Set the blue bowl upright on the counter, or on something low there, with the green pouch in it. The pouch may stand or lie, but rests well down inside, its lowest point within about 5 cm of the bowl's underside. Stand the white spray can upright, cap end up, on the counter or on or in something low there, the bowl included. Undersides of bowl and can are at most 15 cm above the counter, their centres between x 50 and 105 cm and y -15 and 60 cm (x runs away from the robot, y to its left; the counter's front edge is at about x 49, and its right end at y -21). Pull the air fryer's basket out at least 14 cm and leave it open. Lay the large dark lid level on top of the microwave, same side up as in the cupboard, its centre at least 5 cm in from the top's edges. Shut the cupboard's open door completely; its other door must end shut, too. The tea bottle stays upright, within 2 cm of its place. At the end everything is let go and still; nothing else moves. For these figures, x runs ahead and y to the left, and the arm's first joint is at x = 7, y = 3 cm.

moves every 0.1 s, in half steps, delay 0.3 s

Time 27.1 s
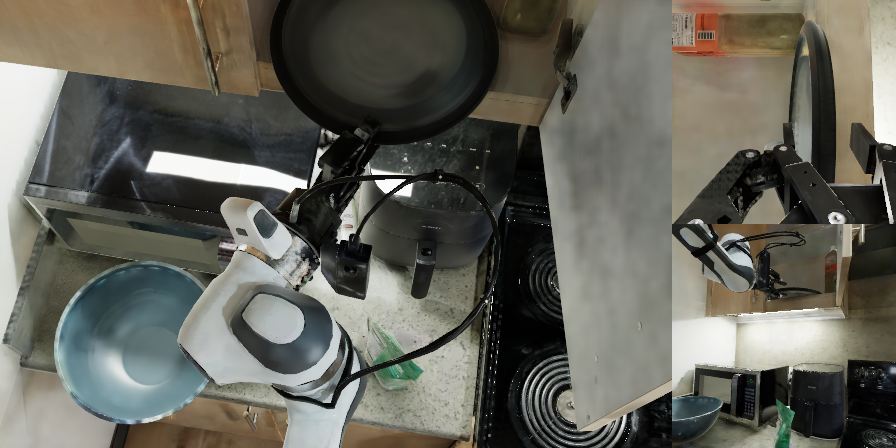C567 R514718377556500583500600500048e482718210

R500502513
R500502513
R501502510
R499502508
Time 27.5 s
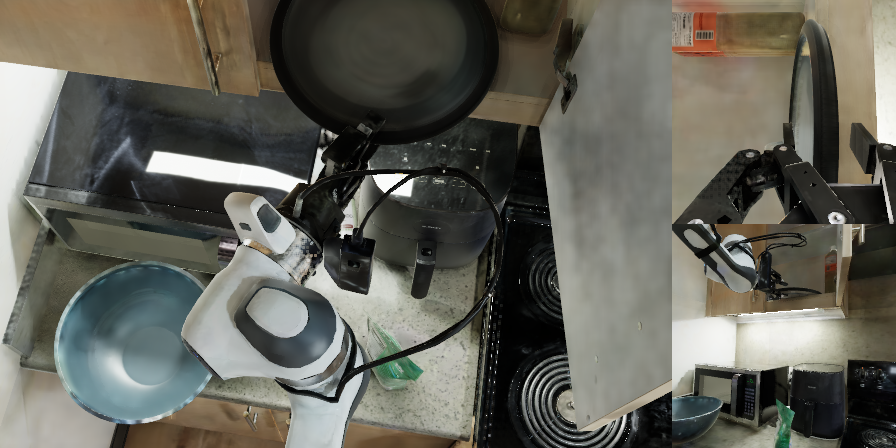C567 R515718378556500583500600500048e483718211

R500502506
hold
hold
hold
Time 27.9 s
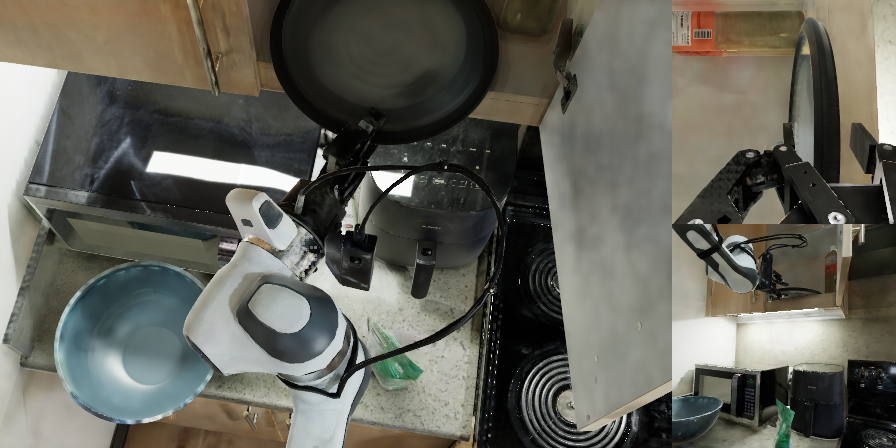C567 R515718380556500583500600500048e484718212

hold
hold
hold
hold
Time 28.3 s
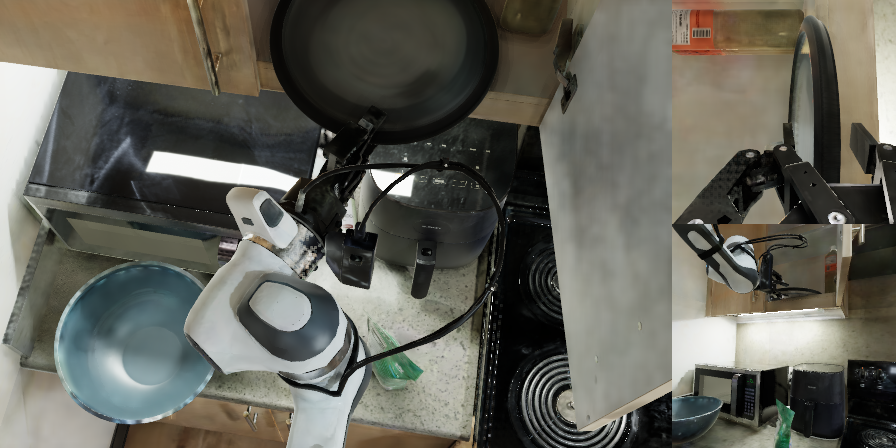C567 R515719380556500583500600500048e484717213

hold
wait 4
R499500498499500498460
R499500498499500498460
R499498498499500498460
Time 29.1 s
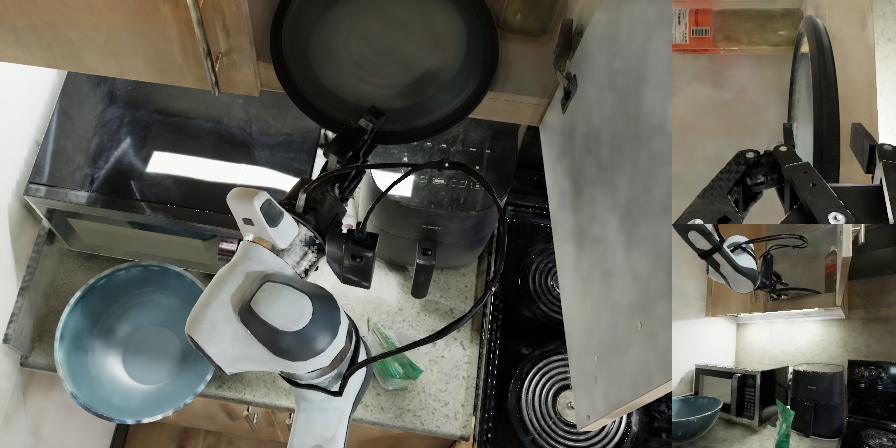C567 R515719380555500583499600500048e484717213

R500498497499500498465
R500498497500500500475
R500498497500500500483
R500498497500500500484
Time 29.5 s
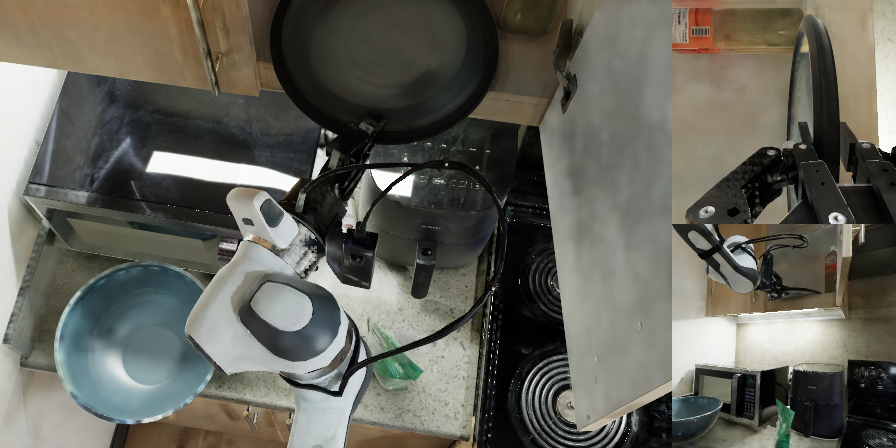C567 R515719380555500583500600500016e484717213

R499498498500500500484
R498470494
R498442491
R497432466
R496432440
R497448434
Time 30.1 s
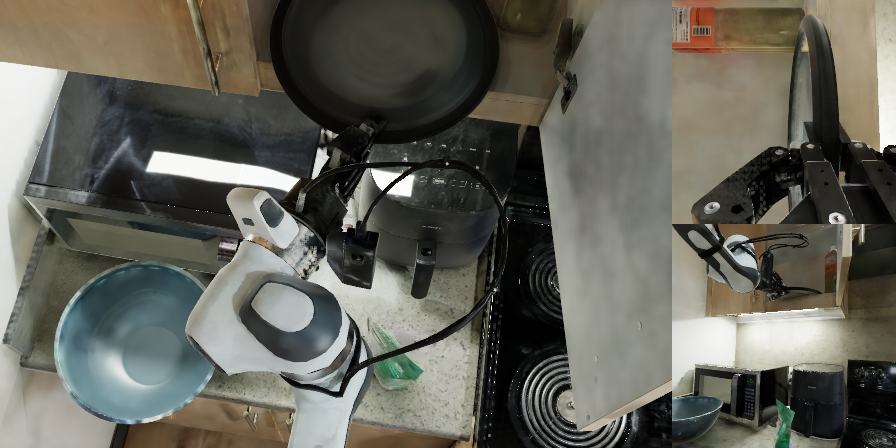C567 R515717380555501584500600499016e484718212

R497468416
R496488403
R494502392
R497506408
